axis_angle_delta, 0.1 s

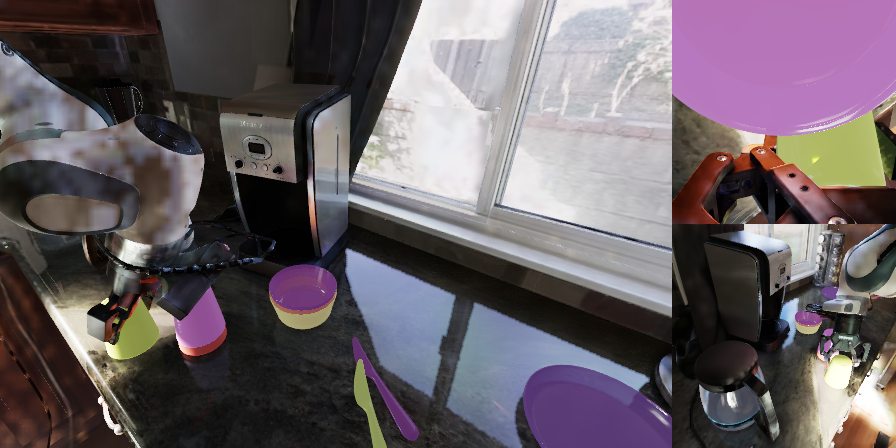R 357 162 43, -22 40 -89, -87 -50 0, 67. Camera 285 -338 426, 67 57 -47, 65 -76 1

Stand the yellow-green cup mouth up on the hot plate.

position: 0.0 -0.2 1.2; rotation: -0.89 -0.46 -0.03 1.8; gripper: 2.7
